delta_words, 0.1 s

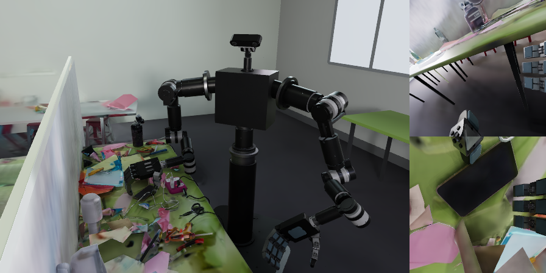R -324 854 1480, 0 96 28, 95 8 -29, 95, tips -112 -46 142, -144 -154 136, -120 -176 136, -94 -194 128. L 373 892 990, -12 33 -94, -98 9 15, 114, tips -111 41 144, -161 175 130, -135 196 130, -109 215 121. Base. Camera 878, 0 34 94, 100 0 0

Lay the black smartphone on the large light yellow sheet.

R right 6 up 1 away 8 tipaway 4 cw 5 close 11t500497499i507508501m507509502r507509502 L right 0t500500500i501499500r501499500 B500500500
